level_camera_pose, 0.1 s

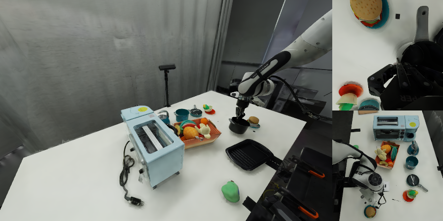R 522 510 696, -2 100 -8, -27 -9 -96, 4. Camera 587, -1 51 86, 100 2 0
R631627424498600492473491404004

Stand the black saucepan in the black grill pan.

R630627423498600491473491404000
